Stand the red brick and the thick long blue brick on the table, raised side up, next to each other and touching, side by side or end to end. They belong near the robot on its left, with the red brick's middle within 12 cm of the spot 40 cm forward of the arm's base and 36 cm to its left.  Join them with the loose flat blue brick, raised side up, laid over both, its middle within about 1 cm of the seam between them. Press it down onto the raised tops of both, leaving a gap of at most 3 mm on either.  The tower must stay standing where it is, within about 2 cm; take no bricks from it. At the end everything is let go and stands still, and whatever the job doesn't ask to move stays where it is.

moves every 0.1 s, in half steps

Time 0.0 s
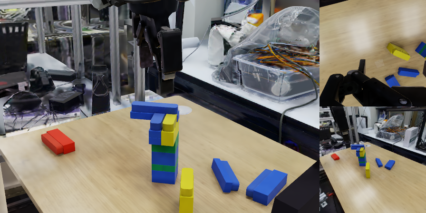C522 R498550405502599517467485593087e382498362

R492502519502506504500
R482506538505514508500
R469512568510526515500
R459516587512534521500
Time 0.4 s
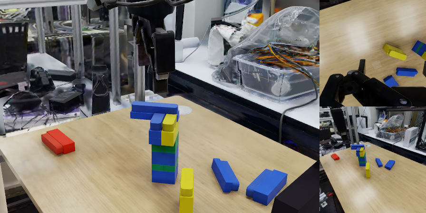C522 R496551411499598520475481595087e382497363

R444526613515540527500
R432536632515544531500
R423546645513544531500
R421552649511542529500
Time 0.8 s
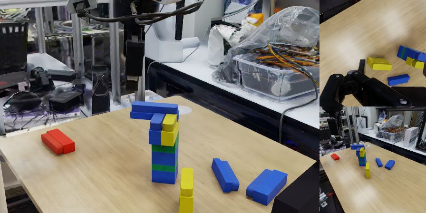C522 R485556430489595528498471596087e382497365

R423556649511538525500
R425560649508536523500
R425566645508536523500
R425568645507534523500
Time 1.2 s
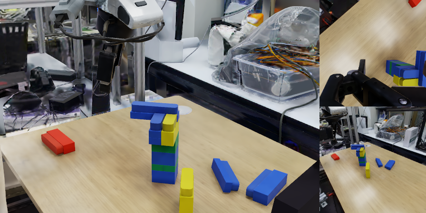C522 R473565453482592535519468593087e383496366

R424574641507532525500
R426576641507532525500
R426582639505532526500
R428586638503530526500
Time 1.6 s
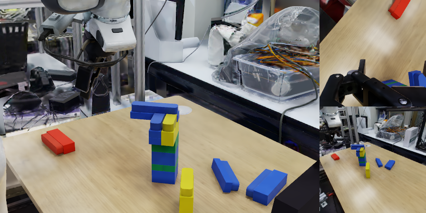C522 R461576474477588541536468588087e388492369

R428592636503530528500
R428596634503530528500
R430602632501530530500
R432606632501530532500
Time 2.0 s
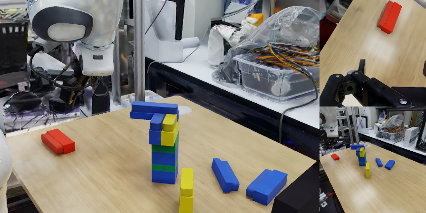C522 R449591492472584547552472581087e400486378

R432610634502530536500
R434614636502530538500
R437624631500532542500
R441634627501532544500
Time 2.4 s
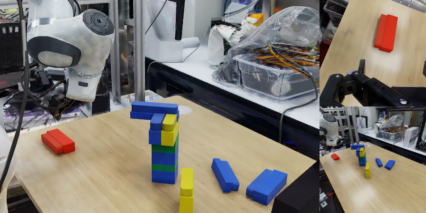C522 R437607509465578552568483571087e418483395

R451632612500530542500
R462628599500528540500
R474610581499522530500
R483590566500516522500
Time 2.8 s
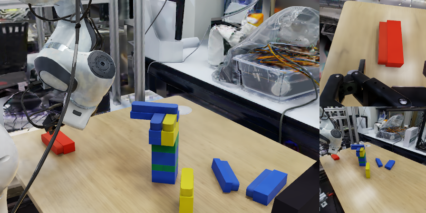C522 R430624520457570557578498562087e438489414

R491556549501510512500
R498528536500506504500
R505508526
R506496519
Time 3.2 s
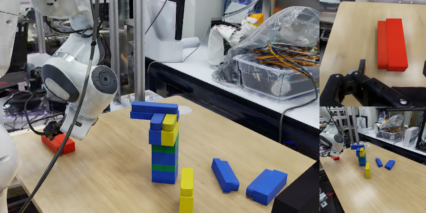C522 R429630523455569557580502560087e446494422

R505494514
R505496510
R505496506
R504498504
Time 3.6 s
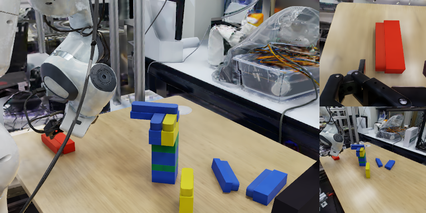C522 R429630525456569558580501560087e446494422

R504498502
hold
hold
hold
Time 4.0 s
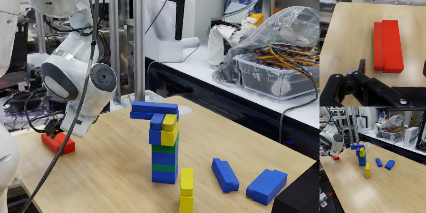C522 R430630525457569558580501559087e446494422

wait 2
R491512511509500505500
R482524522515500510500
R473538533524498520500
R468550544531496527500
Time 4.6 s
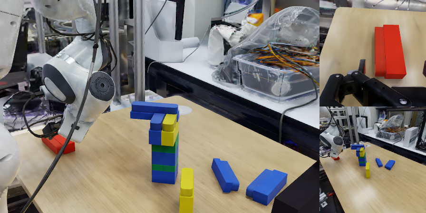C522 R427631527454563563580499559087e448497424

R471560547525498524500
R475566549518500518500
R477558547511500511500
R476546543507500507500
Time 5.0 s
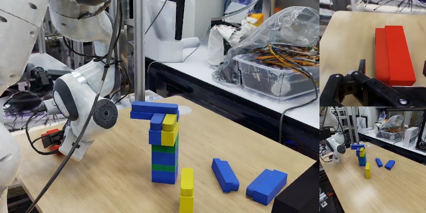C522 R424640532450555567580500560087e456505432

R478532537505498506500
R481524530
R488518523
R492518519
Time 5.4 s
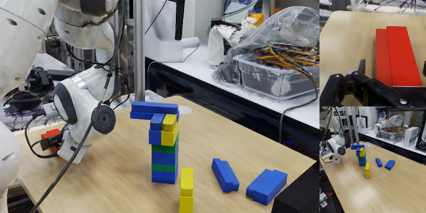C522 R421643535449553568580500560087e457509436

R495514513
R497512510
R499508506500502502460
R499508506500502502460
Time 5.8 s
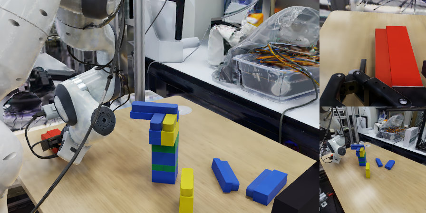C522 R421644536449553568580500560079e457510437

R498506504500500502460
R496506504500500502460
R498506504500500502460
R498506502500500502460
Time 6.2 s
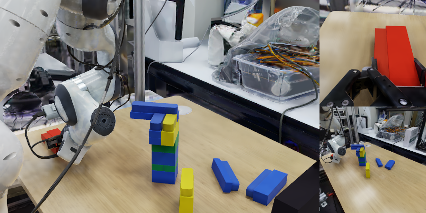C522 R421644537449553568580500560055e457510437

R498480500500500502460
R498454500500500502460
R500430502506490485490
R502408504513482470490
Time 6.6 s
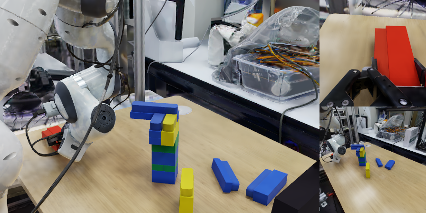C522 R422641538450552569579496561055e456509436

R504408498517474456490
R501418490521468448490
R498434482520464444490
R500448478520462442490
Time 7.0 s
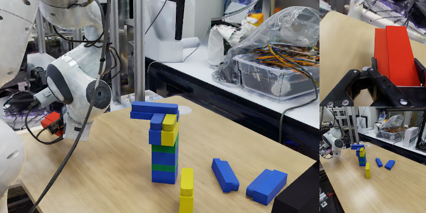C522 R423630541454556569566470569055e449502431

R506458477518462442490
R510464479518462442490
R514466480518462442490
R516468482518460442490
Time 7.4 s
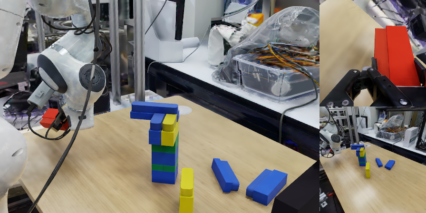C522 R423625541459562567541447574055e444498429

R516470482516460442490
R516470484516458442490
R517472486516458442490
R517474488514458442490
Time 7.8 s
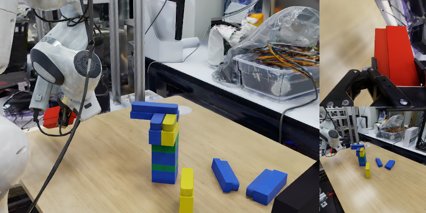C522 R425622541464567565509433574055e440496427

R519478488514456444490
R519480490514456444490
R519482492512456444490
R521484494512454444490
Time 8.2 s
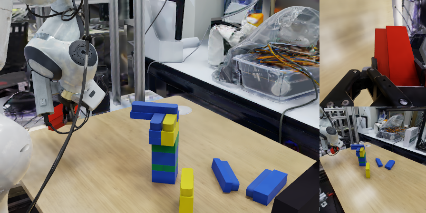C522 R427620541469572562475430567055e437494426

R519486494512454444490
R520488496510454445490
R520492496510452445490
R520492496508452445490
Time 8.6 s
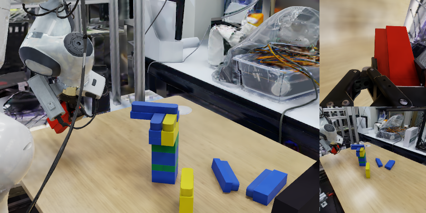C522 R429619541474576560442438554055e436494426

R520496496508452447490
R519498494508450447490
R517502494506450447490
R517506492504448447490
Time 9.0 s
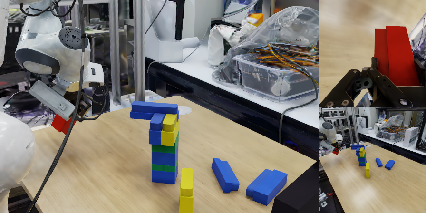C522 R431619542480579558418454534055e434494426

R515512490502448447490
R513518487500448448490
R513520487501448450490
R513522487499448450490
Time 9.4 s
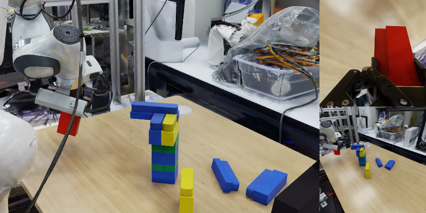C522 R432620542486582555403476510055e433495427

R513522487499454456490
R511522487498458460490
R508524485499466468490
R509526487499472474490
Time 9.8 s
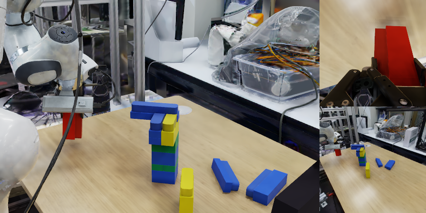C522 R432623542490585552401494491055e432496429

R509528487498482482490
R507532489499488488490
R505530491499492492490
R503528494499494494490
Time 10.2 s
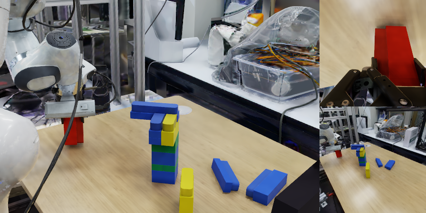C522 R432627540492586551401499486055e433497431

R506522497
R506516499
R506508501
R506508501
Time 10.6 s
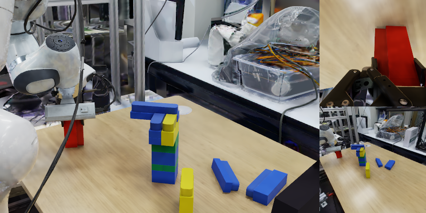C522 R432629540492586551401500485055e434498432

R506508501
R506508499
R506508499
R506508499
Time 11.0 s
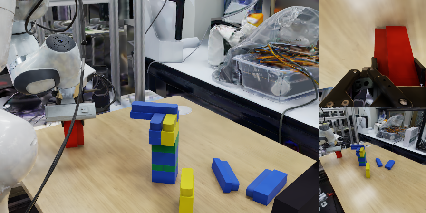C522 R433629540492585551401500485055e435498433

R504508500
R504508500
R502508498
R502508498
R502508498
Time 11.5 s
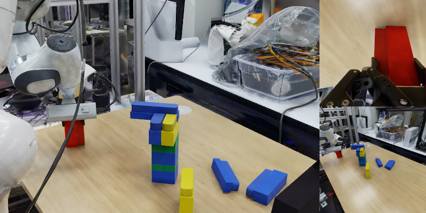C522 R433629541492585552401500485055e435499433

R502508498500500500533
R502508498500500500533
R502508496498500500533
R502504498500500500525
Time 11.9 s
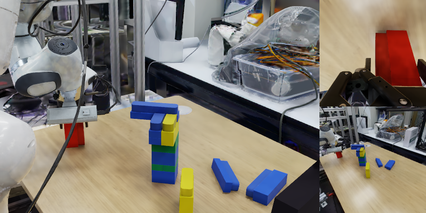C522 R433631540492586551401500485077e437500434

R498492504502500500515
R497486506502500500506
R498456496502496500500
R500428484500494500500
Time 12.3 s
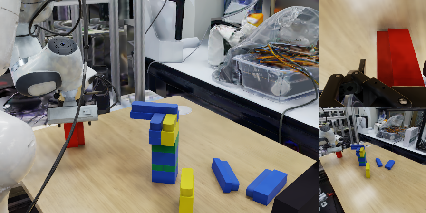C522 R434630541493585552401501484087e436499433

R501412476500474502500
R498406466500458504500
R502428462500444504500
R510454463500438502500
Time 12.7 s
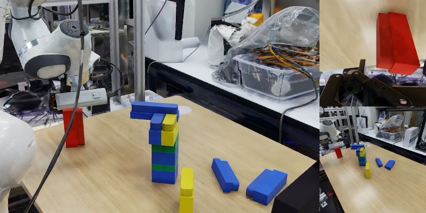C522 R434618541482584551406501465087e435493425

R509478467500434502500
R501492474500432502500
R496496484500432502500
R493496493500432504500
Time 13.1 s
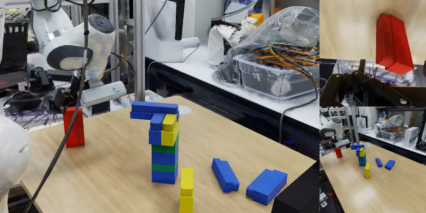C522 R436616538466583544423502436087e438492422

R492504499500432504500
R494514503498432504500
R494526505498434504500
R495536507499434506500
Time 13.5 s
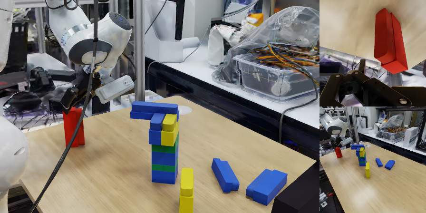C522 R434617539452582531449502414087e443496425

R493542507497434506500
R490546505497432506500
R490546503497432506500
R490542501497432506500
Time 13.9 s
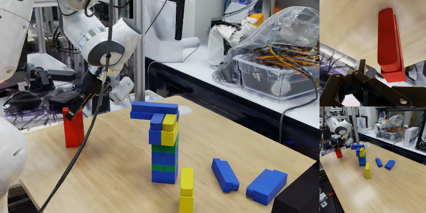C522 R432622540443581513480502402087e450503433

R494536499495440507500
R496528498494446505500
R496522498494456503476
R496516496494462503476
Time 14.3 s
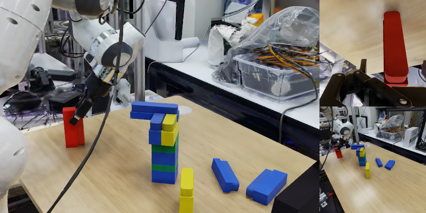C522 R432626540440580499505503400079e454511439

R495510494494474501479
R499508492494484501490
R501504488494490499500
R503504486492494499500
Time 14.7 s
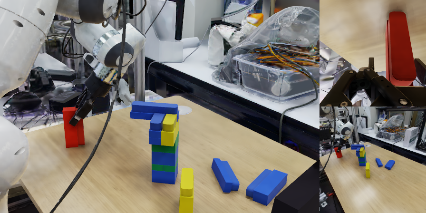C522 R431627541439579495512503401063e455514442

R502502484492494497500
R500502484492494497500
R501502488494496497500
R501502492
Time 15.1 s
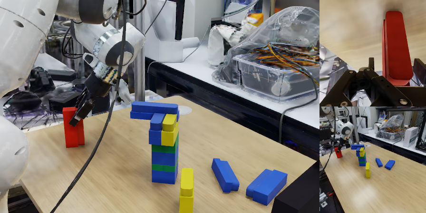C522 R431627540440579492515502401063e455514442

R502502496
hold
hold
hold
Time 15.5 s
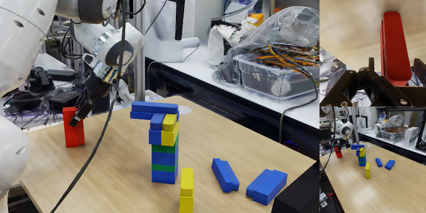C522 R431627539440580491515500401063e454514442

hold
R500500498500502500460
R500500498500500500460
R500500498500500500460
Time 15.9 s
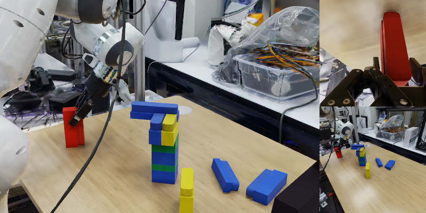C522 R431627539440580491515500401045e454514442

R500500498500500500460
R500500498500500500460
R500500498500500500467
R502486498498502500467
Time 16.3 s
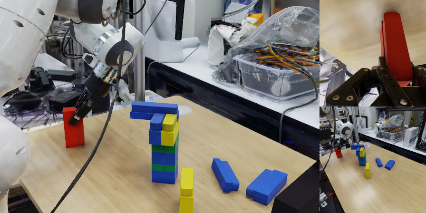C522 R431627539440580491514500401032e454514442

R506474497496504498467
R510470495491506493490
R515470492487506487490
R519472488478508480490
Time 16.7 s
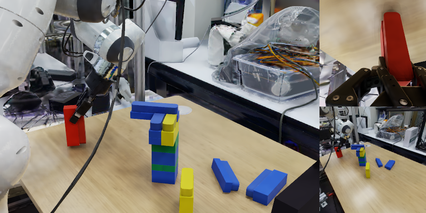C522 R433625539443581488512494401032e453514442

R519476486473512475490
R522480482468516467490
R528484479464518462490
R535488472461520456490
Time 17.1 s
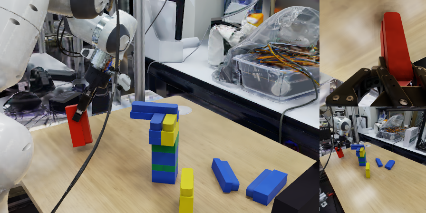C522 R437623535455587477502475403032e449513444

R541490472463522454490
R545494469465522451490
R549496467466524449490
R551502464468524449490
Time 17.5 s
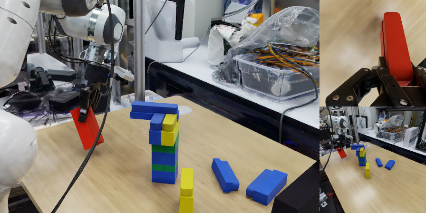C522 R444623530475590464482459410032e444514446

R553506464470524447490
R553512464474524446490
R553516464476524446490
R549522467478522444490
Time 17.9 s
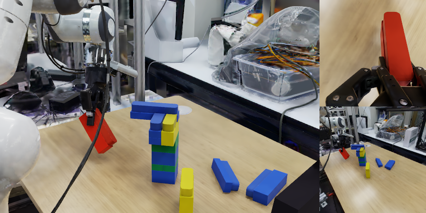C522 R452624523496588453459456420032e440514447

R549526467480522444490
R543528469482522442490
R541530472484520441490
R538532476488518441490
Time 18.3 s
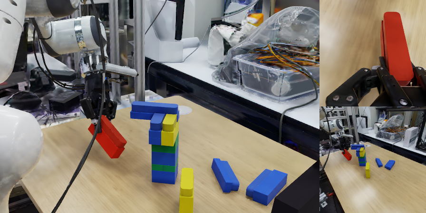C522 R460627517517581444438464430032e435517450

R534532478489518439490
R528534481491516439490
R525534485493516438490
R517536490496512446490
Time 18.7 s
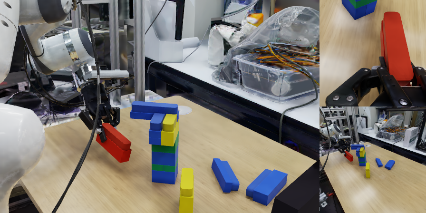C522 R464631514536570439424484437032e429522454

R514534495497510454490
R510538497498506464490
R508538499499506472490
R506540501498504482490
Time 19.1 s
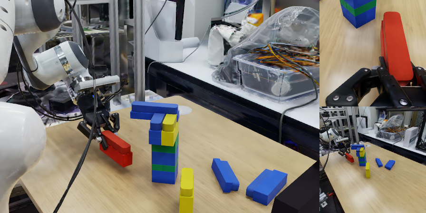C522 R465636513547562437420498440032e425527457

R504538502499502492490
R502534504
R502530504
R500528504
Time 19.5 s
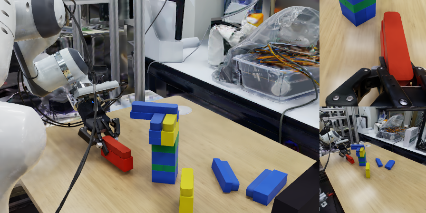C522 R466640512548560436420500440032e424531459

R500528504
R500524504
R501520506
R501516506
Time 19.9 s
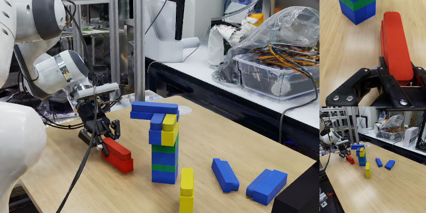C522 R466641512548560436420500440032e424532459

R499514506
R498514504
R498516502
R498514502
